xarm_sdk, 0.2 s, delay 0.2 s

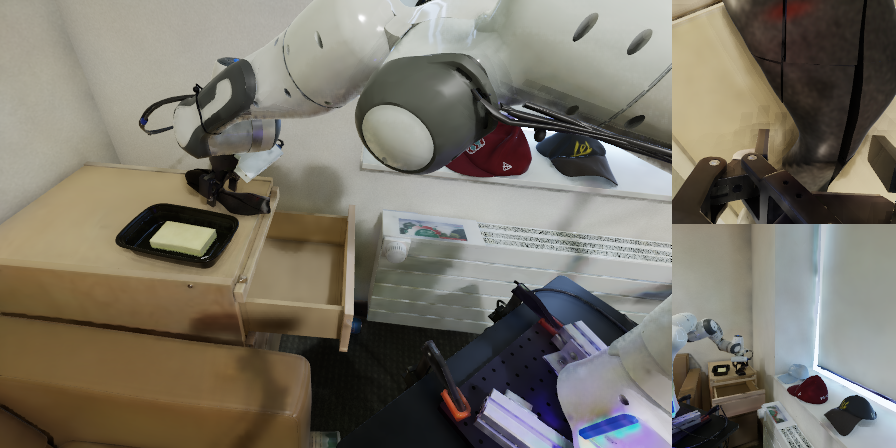R 796 246 13, 23 15 -96, -52 86 0, 72. Camera 81 410 506, 62 -46 -64, -55 -83 7
arm.set_servo_cartesian([796.3, 246.1, 12.9, 179.8, 16.1, -148.9])
arm.set_gripper_position(718)

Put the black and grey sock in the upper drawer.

arm.set_servo_cartesian([796.7, 246.4, 13.0, 180.2, 16.4, -148.3])
arm.set_gripper_position(716)
